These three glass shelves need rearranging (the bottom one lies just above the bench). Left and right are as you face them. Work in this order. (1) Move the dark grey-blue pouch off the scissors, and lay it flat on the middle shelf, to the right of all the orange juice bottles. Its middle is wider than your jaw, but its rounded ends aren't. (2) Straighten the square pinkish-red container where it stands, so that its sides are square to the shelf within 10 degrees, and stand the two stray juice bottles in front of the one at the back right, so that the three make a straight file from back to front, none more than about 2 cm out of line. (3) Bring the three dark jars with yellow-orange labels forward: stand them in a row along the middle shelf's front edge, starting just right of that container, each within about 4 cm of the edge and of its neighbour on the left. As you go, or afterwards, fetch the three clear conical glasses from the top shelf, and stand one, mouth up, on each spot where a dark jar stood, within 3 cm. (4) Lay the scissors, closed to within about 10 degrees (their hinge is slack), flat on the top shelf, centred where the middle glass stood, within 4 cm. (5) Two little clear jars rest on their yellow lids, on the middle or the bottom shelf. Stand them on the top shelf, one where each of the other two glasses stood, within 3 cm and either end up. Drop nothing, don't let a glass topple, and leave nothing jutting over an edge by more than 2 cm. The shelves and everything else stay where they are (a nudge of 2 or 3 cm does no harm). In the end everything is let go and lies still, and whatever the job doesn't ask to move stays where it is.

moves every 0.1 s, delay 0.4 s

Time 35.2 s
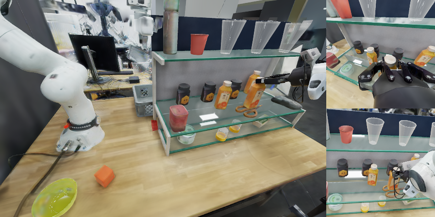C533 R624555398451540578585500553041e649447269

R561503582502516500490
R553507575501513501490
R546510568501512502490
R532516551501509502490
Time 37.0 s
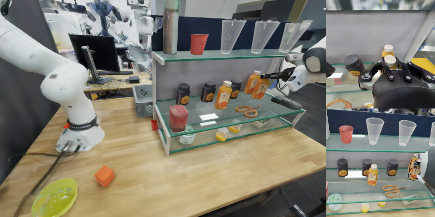C533 R663565441482538591598500520041e652467300

R500502499
R500502499
R499502499
R499502499
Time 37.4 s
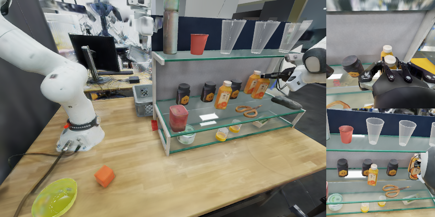C533 R665565442482538591598500519041e652468301

R499502499
R500502499
R500502498
R500502498
R500502499500500500529
R500502499500500500529
R500499494500500500529
R501494490500500500522
R502482481501500500513
R502472472
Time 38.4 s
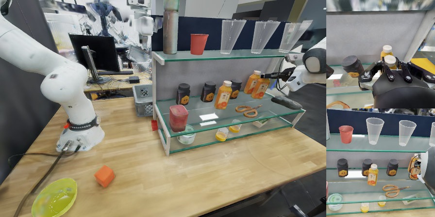C533 R665565442482537591598500519041e652468301

R498464461502498500500
R493459453502497499500
R475461447501493499500
R458465443501490498500
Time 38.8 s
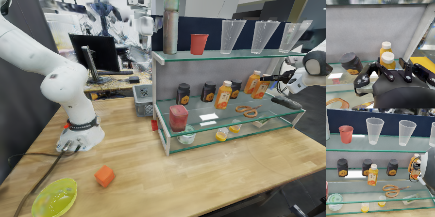C533 R666568440483539590598501518070e652468301

R436472441500486498500
R420477440499484497500
R411481441499481497500
R409483442498480496500
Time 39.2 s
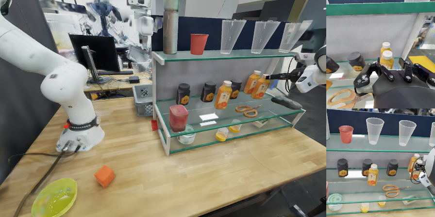C533 R667563432483539590598501518070e652462295

R411485445498480496500
R413487448498480496500
R417488451498482496500
R420489453498483496500
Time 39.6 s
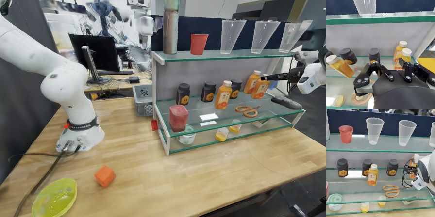C533 R644560417470542586595502532070e649454283

R430490460499486496500
R438490467500489496500
R455490480500492496500
R467490490501495496500
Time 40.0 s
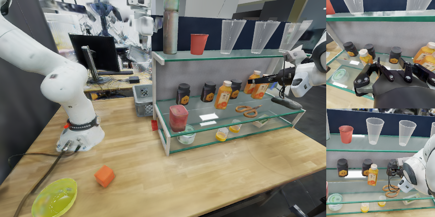C533 R617560404456544578588503548070e645450276

R483489497502497497500
R492488501502499497500
R497489502502500497500
R498490501502500497500
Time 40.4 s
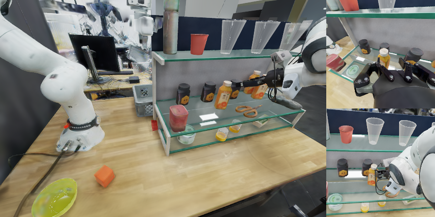C533 R599561397448547572582503557070e642449274

R498490501502499497500
R498491501502499497500
R498491500
R498492499
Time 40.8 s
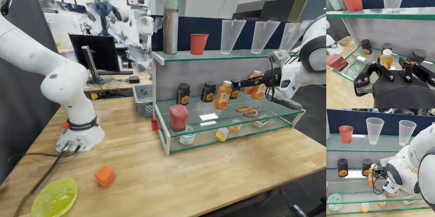C533 R595560396447547571581503559070e641449274

R499494498
R500496498
R501498498
R501500498
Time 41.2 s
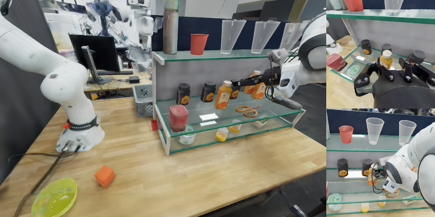C533 R595559396448547571581501559070e641449274

R501501498
R500501498
R501501498
R500501498
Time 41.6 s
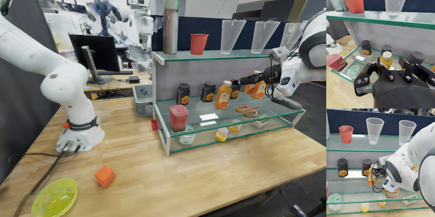C533 R594557396448547571581500559070e641449273

R500501498
hold
hold
hold
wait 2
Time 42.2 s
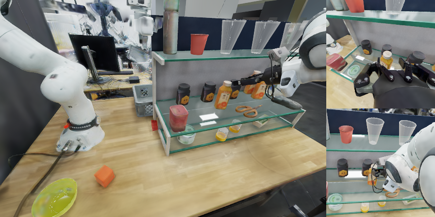C533 R594558396448547571581500559070e641449273

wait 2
R498502503
R496504506
R490509514
R484514523
R481519530
R479523534
R482523532
R486521529
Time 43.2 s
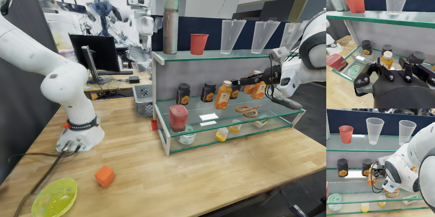C533 R593558396448547571581500559070e641449273

R491516522
R496512517
R498508513
R499507511
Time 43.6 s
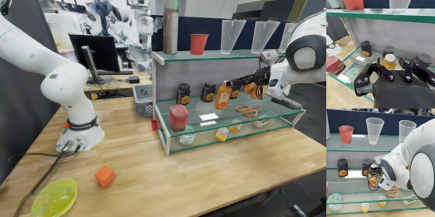C533 R588561402447546571580500560070e639452279

R499506510
R500507509
R500507508
R501506506
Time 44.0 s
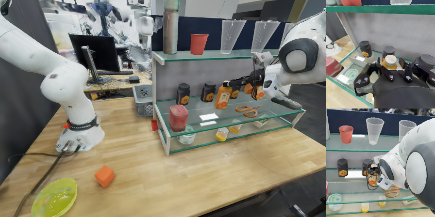C533 R587563404447546571580500560070e637454282

R501504503
hold
hold
R500498499
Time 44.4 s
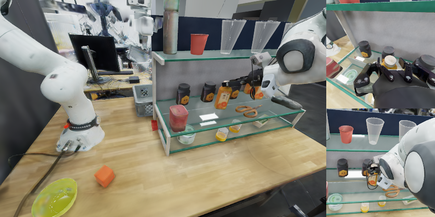C533 R586564406447546571580500560070e637455284

R500498499
R500498498
R500498498
R500498498
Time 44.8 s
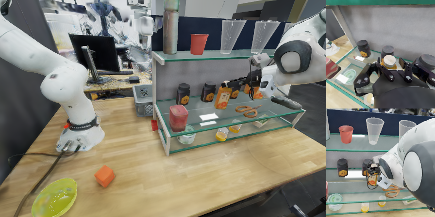C533 R586565407448547571580500559070e637456285

R500498498
R501498498
R501498498
R501498499500500501460
R500498498500500501460
R500499498500500501460
R500500498500500501460
R500496498500500500460
R500491498500500500460
R503480498500500500460
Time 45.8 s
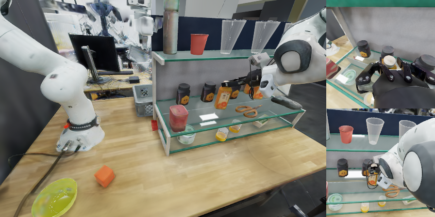C533 R586565407448547571581500559053e637456285

R505470498500500501460
R520464499
R534462498
R558469498501498501490
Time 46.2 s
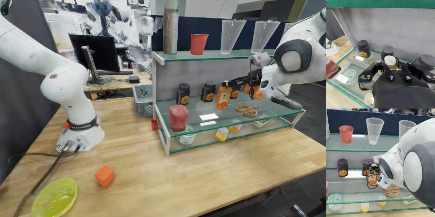C533 R587565407448547571581500559041e637456285

R575476497
R585482495501497502490
R589486493501497503490
R588489492500496504490
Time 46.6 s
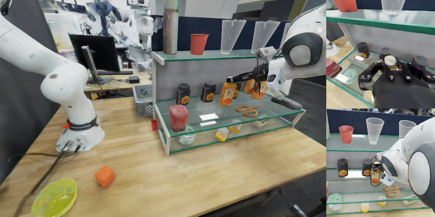C533 R593558407449548571581499559041e639453280

R586490492500495504490
R583492501500495504490
R581494510500495503490
R574497527500496503490
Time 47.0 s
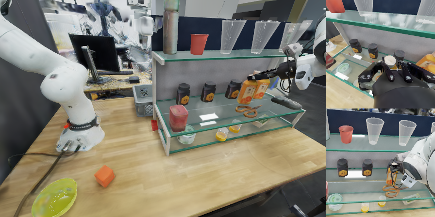C533 R621555406450549571581498559041e647450276

R568502545499496502490
R554509555499496502490
R542517559499495502490
R526526548498496502490
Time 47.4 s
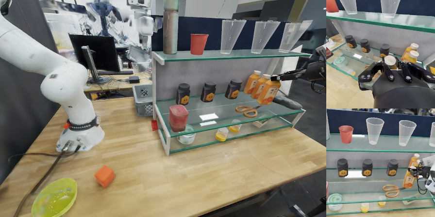C533 R649554405447547571580498560041e654450276

R515532537498496501490
R507530524498496501490
R502523516499496502490
R501511512500497502490
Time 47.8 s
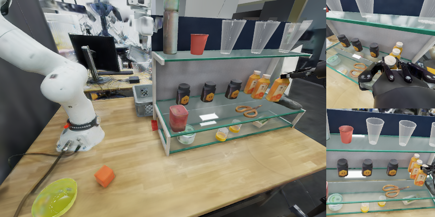C533 R667556416447546571579498561041e659455285

R501502510501497502490
R501502508
R500502507
R500502507
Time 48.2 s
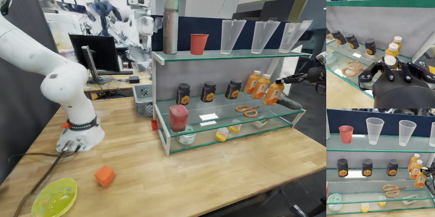C533 R669565421446548569578499562041e661461293

R500502507
R500502506
R500502504
R500502502
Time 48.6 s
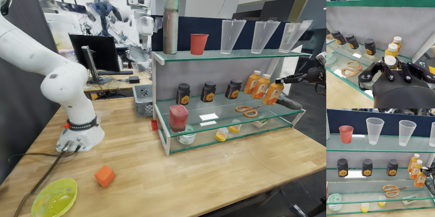C533 R670565422445548569578500562041e661462294

R499502500
R499502499
R499502498
R500502498
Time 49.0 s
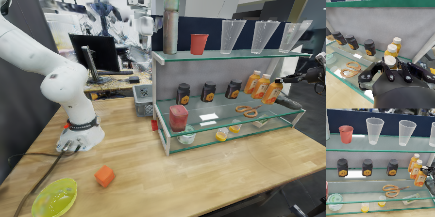C533 R670565424444546569577500564041e662463296

R500502498
R500502498
R500502498
R500502498
R500502498
R500502498499500500540
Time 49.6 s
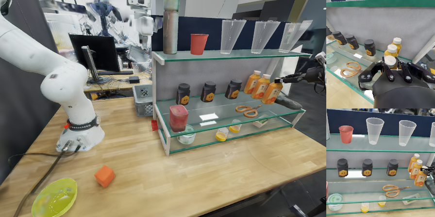C533 R670565424443546568577500564041e662464296

R500502498499500500540
R502499495499500500540
R506495492500500499540
R512486485501501499531
R518478478501501500522
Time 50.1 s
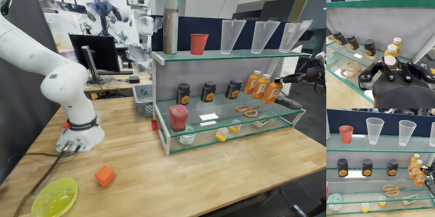C533 R670565424443546568577500564045e662464296

R515471472502500500513
R510466468
R489468466503499502500
R470471466503499503500
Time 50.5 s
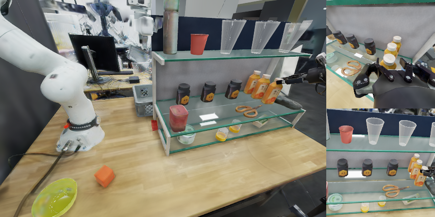C533 R671566423443548567577501564075e663464296

R445477467504498504500
R427481468506498504500
R414486471508498504500
R409491472509498504500
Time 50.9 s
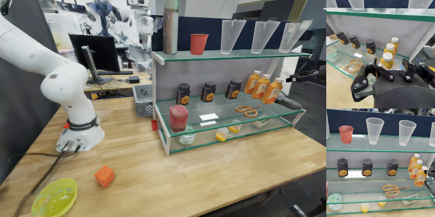C533 R675559416444547568577501564089e663459289

R409497474509499504500
R411501476509499505500
R414505479510499505500
R416508482510499505500
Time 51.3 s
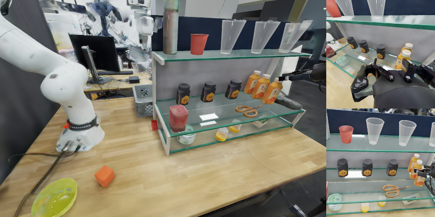C533 R653556410438541567574503567089e658454283

R417511486511499505500
R417513490511499506500
R417517494511499506500
R417520498511499506500
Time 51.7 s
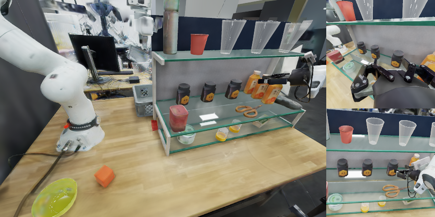C533 R626557404433533566571504570089e653452280

R417522503510499505500
R416522508510499505500
R417522513510500505500
R418523517509501504500
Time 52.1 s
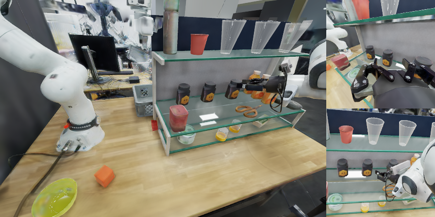C533 R595562399428522566568504573089e646455284

R428522520508502503500
R437519522507502502500
R454514524506502501500
R467510525505503500500
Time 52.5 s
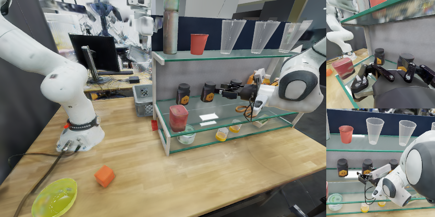C533 R567567397424512564564504576089e638462293

R483506522504504499500
R493504517504504498500e497511508
R499504511503504497500e500506505
R502503508502504497500
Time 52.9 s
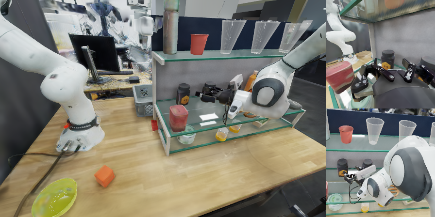C533 R548572400422506562563504578089e631471300

R503503507502504497500
R503503507502504497500
R502502505502503498500
R501502503
